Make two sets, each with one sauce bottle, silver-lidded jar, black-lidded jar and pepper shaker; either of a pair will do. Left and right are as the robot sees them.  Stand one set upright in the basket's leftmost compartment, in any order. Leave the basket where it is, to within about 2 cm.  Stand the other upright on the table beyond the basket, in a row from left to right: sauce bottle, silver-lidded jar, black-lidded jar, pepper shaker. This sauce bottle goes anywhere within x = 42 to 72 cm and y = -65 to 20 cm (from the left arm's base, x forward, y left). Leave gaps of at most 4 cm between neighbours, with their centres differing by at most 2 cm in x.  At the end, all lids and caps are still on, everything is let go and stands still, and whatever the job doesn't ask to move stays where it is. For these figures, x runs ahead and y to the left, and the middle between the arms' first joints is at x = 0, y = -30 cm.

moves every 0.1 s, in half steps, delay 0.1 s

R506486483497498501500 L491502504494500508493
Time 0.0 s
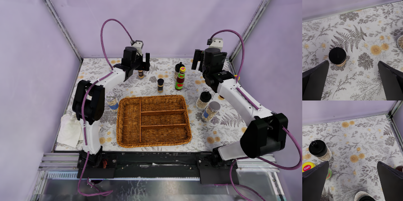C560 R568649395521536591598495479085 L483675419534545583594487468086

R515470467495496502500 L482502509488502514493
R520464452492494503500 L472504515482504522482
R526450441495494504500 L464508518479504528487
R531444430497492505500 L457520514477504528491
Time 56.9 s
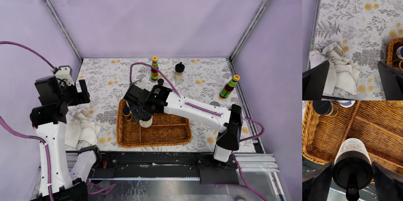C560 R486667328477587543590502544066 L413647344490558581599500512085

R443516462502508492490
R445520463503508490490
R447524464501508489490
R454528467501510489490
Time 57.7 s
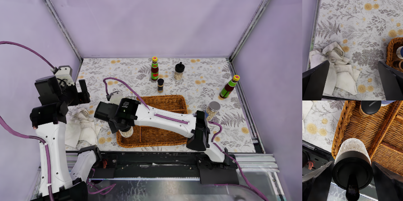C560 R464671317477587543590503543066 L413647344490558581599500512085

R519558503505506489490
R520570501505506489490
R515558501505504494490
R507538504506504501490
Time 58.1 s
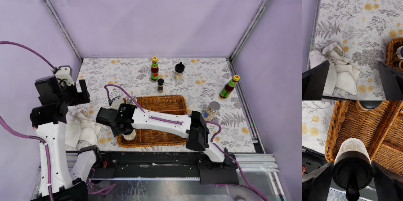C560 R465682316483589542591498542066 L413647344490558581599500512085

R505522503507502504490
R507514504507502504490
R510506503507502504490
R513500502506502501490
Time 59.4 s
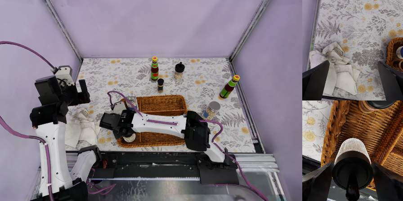C560 R464692316480588543591500541066 L413647344490558581599500512085

R518496500505502496490
R518496500505502496490
R515496501
R511496501
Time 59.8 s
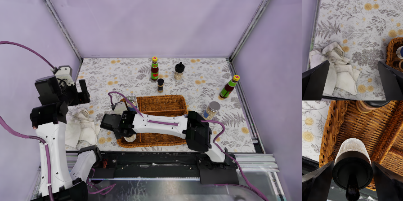C560 R465692317481587545591499541066 L413647344490558581599500512085

R507496499
R505496498
R504498497
hold
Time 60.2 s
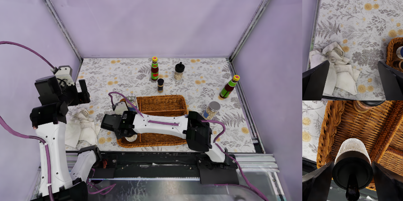C560 R466691317482587546591497540066 L413647344490558581599500512085

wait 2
R498496499
R498496499
R496498500
R496498500
R496496500
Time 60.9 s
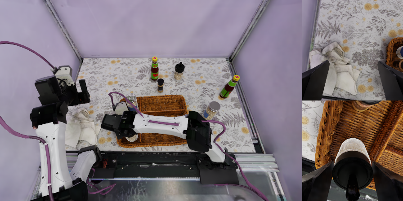C560 R467691317483588545591497540066 L413647344490558581599500512085

R496498500499500502514
R496498500499500502509
R496498500499500502508
R496502500
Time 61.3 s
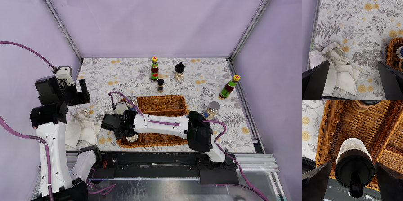C560 R467690317482587546591497540075 L413647344490558581599500512085

R496510500
R496512500
R498488499
R504464497
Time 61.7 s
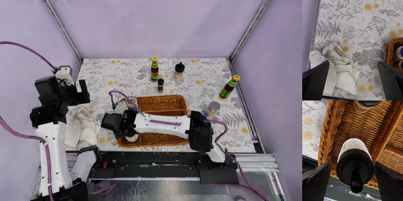C560 R466689317481587546592499540075 L413647344490558581599500512085

R514446494500496496500
R526442489501494494500
R548446480502490492500
R563440474505486494500
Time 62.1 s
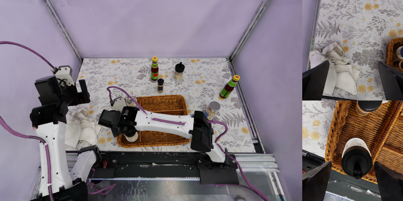C560 R466681317479586546591500541075 L413647344490558581599500512085

R578438470508482497500
R591450470508480497500
R597472478511480497500
R590484486513482497500
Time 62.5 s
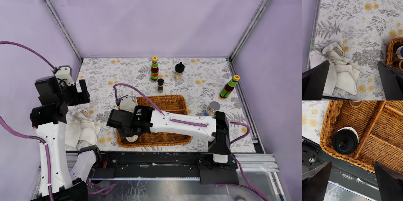C560 R477669312474584547588501547075 L413647344490558581599500512085

R588496491512482499500
R583498495513484500500
R583500500513486502500
R582502506514488503500
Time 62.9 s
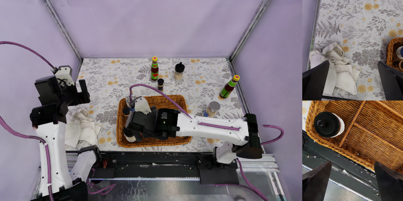C560 R492665309469582548584501554075 L413647344490558581599500512085

R584506511514490503500
R585510519513492502500
R585512523513496500504
R586516530513500500500
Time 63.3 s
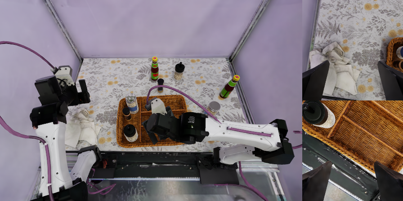C560 R506663309462577551581502558075 L413647344490558581599500512085

R586520533512502499505
R586522535512504499500
R586522537513508497500
R583524536511508497500
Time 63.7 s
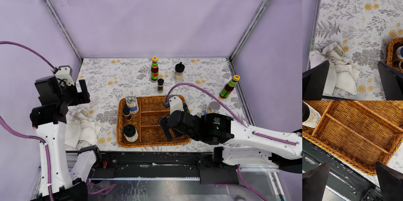C560 R520662313460572557583502556079 L413647344490558581599500512085

R582528537509512496500
R581528539509514496500
R579528538508518497500
R577528539506518496500
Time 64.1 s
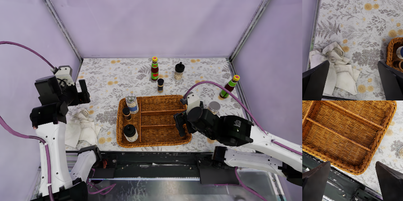C560 R535662318464567565588501548079 L413647344490558581599500512085

R574528540506520496505
R571528541505520496505
R569528540505520496500
R566528543504520497500
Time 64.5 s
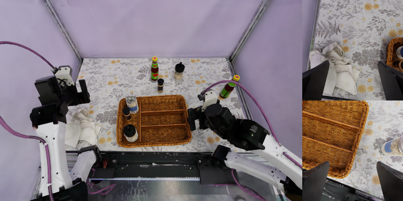C560 R550661324473561575594501533083 L413647344490558581599500512085

R565528544505520498500
R561524547505518498500
R558524550505516498500
R552524551507512499500
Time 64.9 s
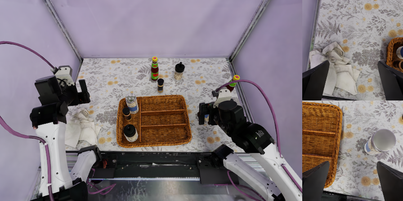C560 R564663330489557581599500514084 L413647344490558581599500512085

R528524541504504500500
R520522540504498500500
R516520539504496502500
R518522539504498502500
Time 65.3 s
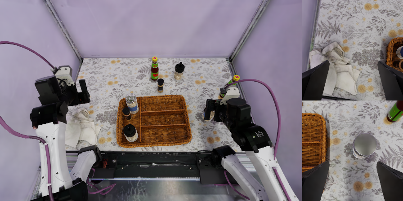C560 R572664335497554584600499504084 L413647344490558581599500512085

R520526535504500502500
R508526533502496501500
R504526531502494501500
R505524530
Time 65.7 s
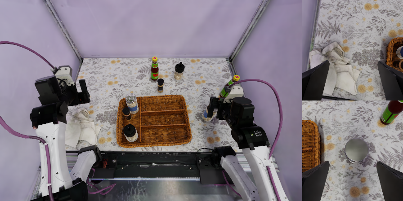C560 R577665338501552585600499499084 L413647344490558581599500512085

R506526528499494502500
R505526525499494502500
R503528524499496502500
R500528522499494502500
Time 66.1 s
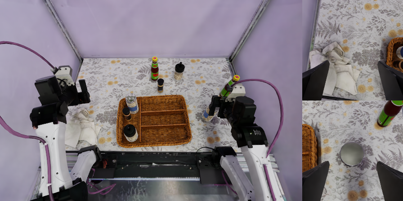C560 R580665340503550586600499497084 L413647344490558581599500512085

R497526519497494501500
R496522516497494501500
R495522515496494503500
R493524514495494502500
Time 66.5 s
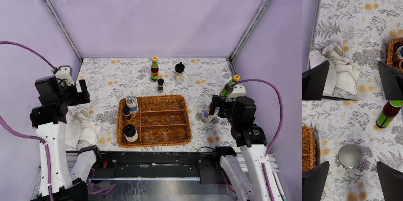C560 R580666341504549587600499497084 L413647344490558581599500512085

R494524512495494502500
R495522511495494502500
R495512506
R498502504
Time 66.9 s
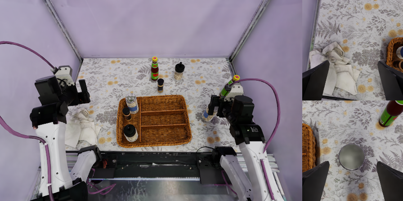C560 R580669342501552585600500499084 L413647344490558581599500512085

R497496501
hold
hold
hold
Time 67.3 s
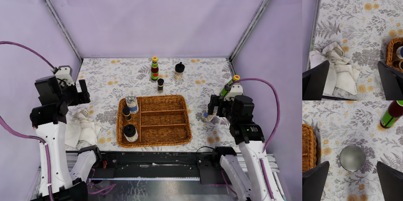C560 R579669343500551586600500500084 L413647344490558581599500512085

R503518508
R502536519
R502556530
R501564538
R501556541
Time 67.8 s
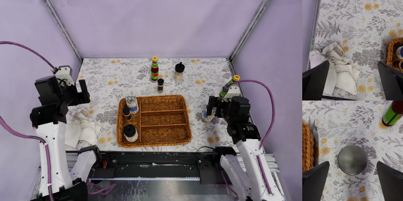C560 R580676345500553585600500500084 L413647344490558581599500512085

R502546544507500499500
R501526541512500499500
R501514537512500499500
R501498525512500499495
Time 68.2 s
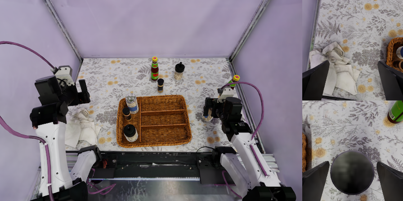C560 R580686349500556583600500500084 L413647344490558581599500512085

R500490518509500500495
R501486512507500499490
R501490507504500500493
R501494503503502499490
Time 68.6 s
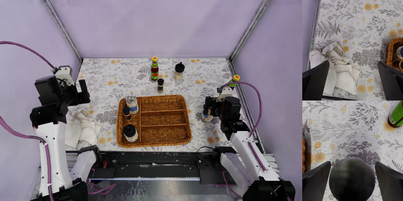C560 R580686351500553585600500500076 L413647344490558581599500512085

R501496503502502501493
R502496501502502501470
R500498500500500500474
R500498500500500500482
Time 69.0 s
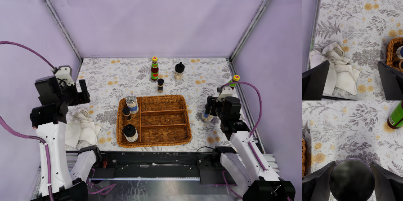C560 R580686351500552585600500500059 L413647344490558581599500512085

R500498500500500500485
R500498500500500500485
R500498500500500500486
R500478500
R500458500
R501442498
R501428503
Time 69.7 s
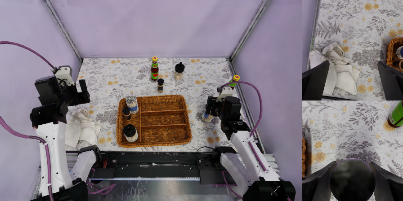C560 R580686350500555584600500500058 L413647344490558581599500512085

R500430509509500500490
R502438514513502500490
R503454513512502499490
R501458512512500499490
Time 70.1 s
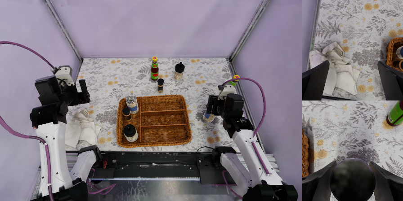C560 R580682349500557582600500500058 L413647344490558581599500512085

R501456516513500500490
R500452518516500499490
R500454518516500499490
R502464514513500500490
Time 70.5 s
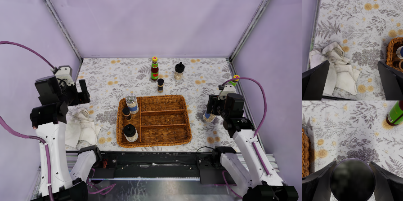C560 R580681350500556583600500500058 L413647344490558581599500512085

R502480510507500499490
R501492507
R502496505
R500498504
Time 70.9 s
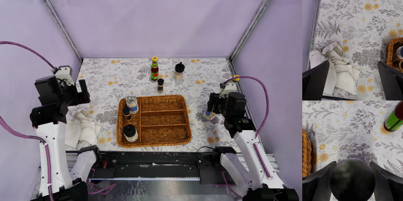C560 R580677351500553585600500500058 L413647344490558581599500512085

R500500504
hold
hold
hold
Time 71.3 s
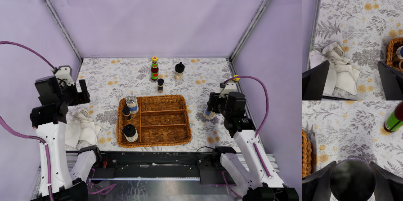C560 R580677351500553585600500500058 L413647344490558581599500512085

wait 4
R498478504
R495454506
R485438517500496500490
R475438523497492501490
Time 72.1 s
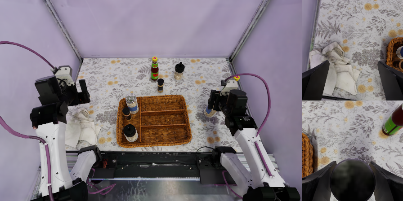C560 R580672353500551586600500500058 L413647344490558581599500512085

R459462528493488501490
R450480533488486501490
R441490537488486501490
R439492541488486501490
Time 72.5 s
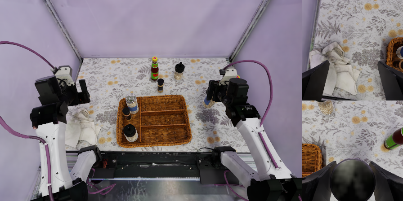C560 R574662361495549587600499507058 L413647344490558581599500512085

R438490542493488501490
R437490544495488502490
R436492546497490501490
R434490550499490502490
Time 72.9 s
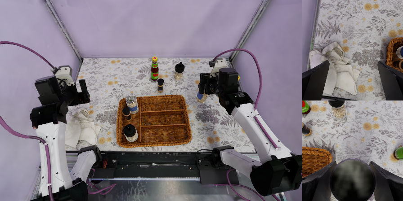C560 R564660369487552584599499516058 L413647344490558581599500512085

R432490553499492502490
R432488553501492503490
R432488555501494503490
R432490553501494503490
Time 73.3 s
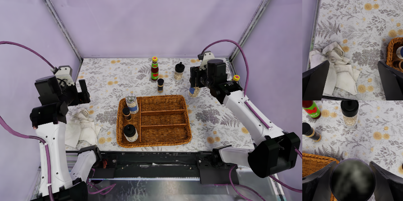C560 R553659378482553583597499522058 L413647344490558581599500512085

R433492556
R433494556501496503490
R434498554
R436498555501498503490
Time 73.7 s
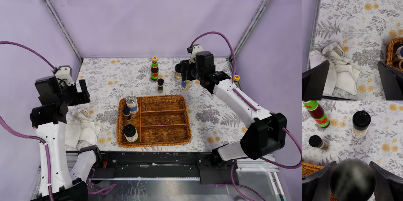C560 R542658387478553582596499526058 L413647344490558581599500512085

R438500556
R439500559502500501490
R442502560
R444504561
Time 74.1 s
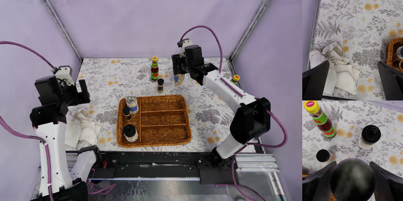C560 R532659398477553581596499528058 L413647344490558581599500512085

R449508564
R454512564
R461522563
R466528561496506500490
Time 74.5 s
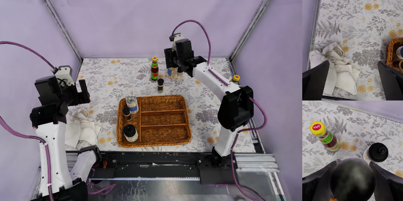C560 R524660410476551583596499529058 L413647344490558581599500512085

R474540556496508500490
R479546554494508499490
R488558546494510499490
R492562543494510499490
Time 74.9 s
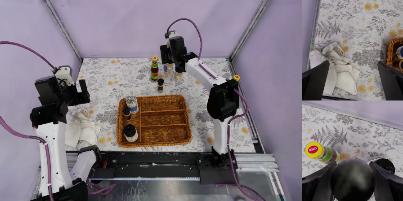C560 R520666422478551583596499527058 L413647344490558581599500512085

R501564530496508500490
R503556524497508501490
R504542518501506503490
R503532513503506504490
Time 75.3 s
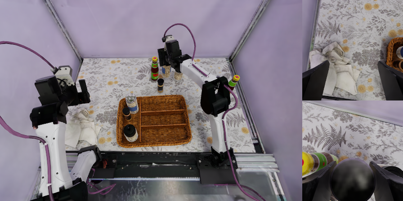C560 R518677427480554582597498525058 L413647344490558581599500512085

R504528506503506504490
R508532502
R509536496497506501490
R511542492495506497490
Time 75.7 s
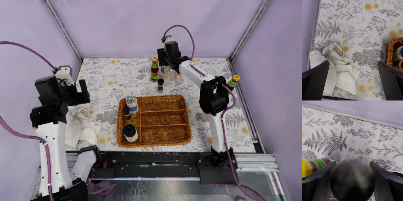C560 R517678429479551584597499525058 L413647344490558581599500512085

R512546490495504497490
R512546490494504499490
R510548489494504499490
R510542489494504499490
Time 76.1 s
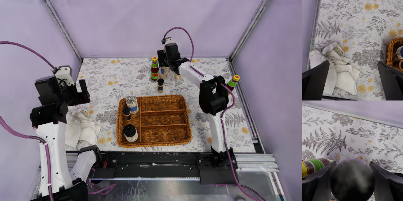C560 R517681429480551584597499524058 L413647344490558581599500512085

R510534489494504499490
R510530489494504499490
R510526489494504499490
R510526489494504499490
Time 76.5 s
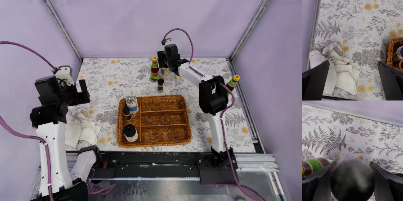C560 R517683430480551584597499524058 L413647344490558581599500512085

R510526489494504499490
R510524489495504497490
R508516493
R506504496
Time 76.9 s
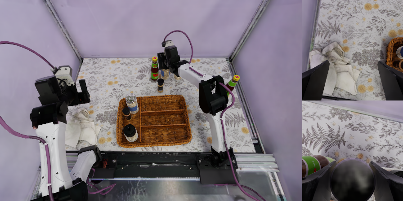C560 R518686428481553583597499523058 L413647344490558581599500512085

R503496499
R502496501
R501496498
R501496498
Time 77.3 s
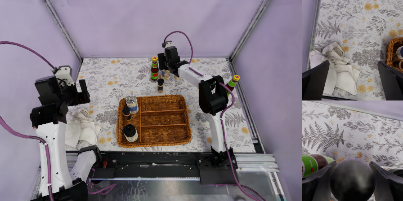C560 R518687428482553583597499522058 L413647344490558581599500512085

R501496498
R501496498
R501496498
R501496498
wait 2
R501496498500500500516
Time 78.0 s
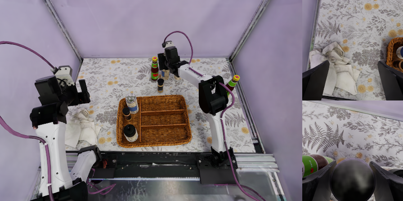C560 R518687428482553583598499522058 L413647344490558581599500512085

R501496498500500500516
R501496498500500500514
R503502495
R501504494
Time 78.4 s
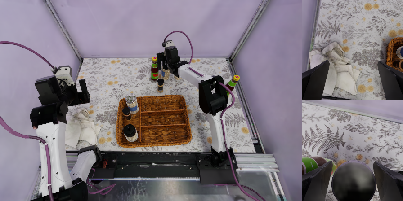C560 R518686429482551584598499522072 L413647344490558581599500512085

R503504495
R501504494
R502480492
R502456492
R505432491496498500500
R503408495
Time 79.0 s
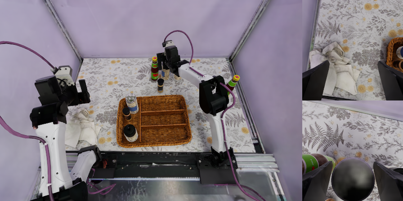C560 R519684428482553583598498522072 L413647344490558581599500512085

R505404482499496502500
R509414469496494500500
R510438449492490498500
R504454439490486497500
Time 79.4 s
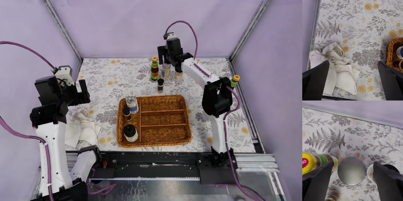C560 R520670425482552583598499522072 L413647344490558581599500512085

R493474425487480498500
R484498413484476496500
R469522408483470494494
R458532407481468493494
